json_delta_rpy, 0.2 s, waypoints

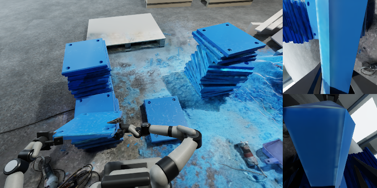R 320 128 504, 12 99 -9, 69 -2 72, 84. L 296 457 539, 65 -7 -75, -75 3 -66, 32. Camera -53 -66 1318, 62 -4 -78, -9 -100 -2

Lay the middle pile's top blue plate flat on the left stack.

{"right": {"position": {"x": 2.2, "y": 1.8, "z": 0.0}, "rotation": {"roll": -0.3, "pitch": 0.2, "yaw": -0.1}, "grip": 0.46}, "left": {"position": {"x": 3.0, "y": -10.3, "z": 12.0}, "rotation": {"roll": -0.1, "pitch": -1.4, "yaw": -1.5}, "grip": 0.00}}
